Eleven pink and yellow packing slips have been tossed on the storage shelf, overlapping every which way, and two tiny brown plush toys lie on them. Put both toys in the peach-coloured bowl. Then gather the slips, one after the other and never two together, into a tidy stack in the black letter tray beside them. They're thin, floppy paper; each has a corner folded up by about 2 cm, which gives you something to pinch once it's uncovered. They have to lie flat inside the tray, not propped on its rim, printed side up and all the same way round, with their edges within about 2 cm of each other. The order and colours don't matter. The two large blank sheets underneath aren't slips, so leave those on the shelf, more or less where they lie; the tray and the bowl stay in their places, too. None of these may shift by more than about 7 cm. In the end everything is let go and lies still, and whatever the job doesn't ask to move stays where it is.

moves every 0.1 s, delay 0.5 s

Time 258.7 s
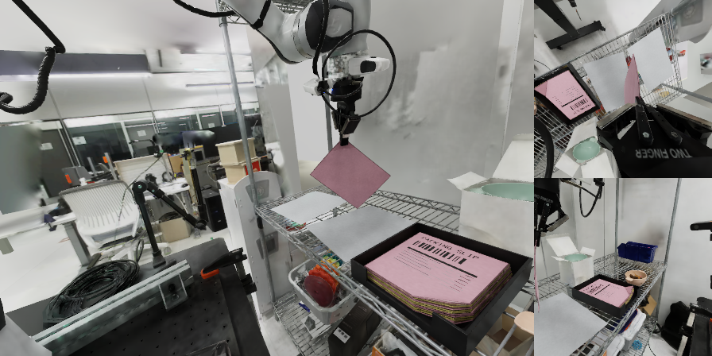C513 R559518387500596526500474596002e457425314

R499492500
R498494499
R498497499
R498499499
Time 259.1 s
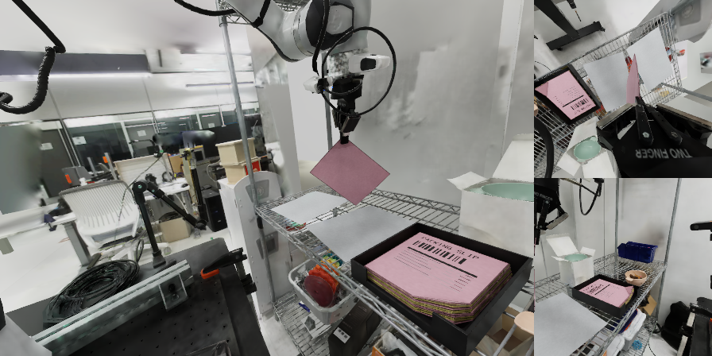C513 R559517387499596526501474596002e457425314

hold
R499502499
R499502499
R499502499
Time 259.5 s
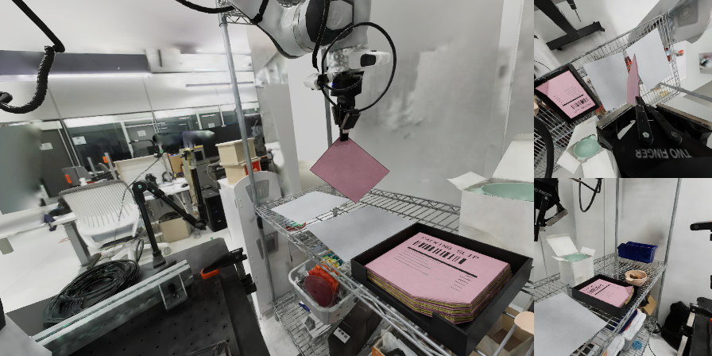C513 R559515388499596527500473596002e456425314

R499501499
hold
hold
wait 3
R505498487500504500497
